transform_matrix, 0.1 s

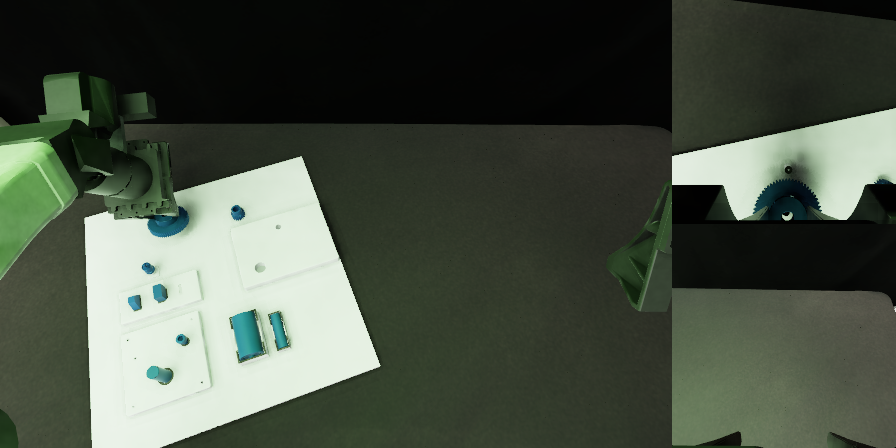R 336 -252 232, 73 -1 -68, -1 -100 1, 74. L 494 316 55, 46 6 -89, 13 -99 0, 30. Camera 201 32 567, 47 3 -88, 1 -100 -2
right matrix: 0.678 -0.006 0.735 0.336 0.000 -1.000 -0.009 -0.252 0.735 0.006 -0.678 0.232; gripper: 0.074
left matrix: 0.878 0.133 0.459 0.494 0.118 -0.991 0.061 0.316 0.463 0.000 -0.886 0.055; gripper: 0.030

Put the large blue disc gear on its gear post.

right matrix: 0.679 -0.007 0.734 0.336 -0.001 -1.000 -0.009 -0.253 0.734 0.006 -0.679 0.232
left matrix: 0.878 0.130 0.460 0.494 0.116 -0.992 0.059 0.316 0.464 0.002 -0.886 0.047; gripper: 0.000
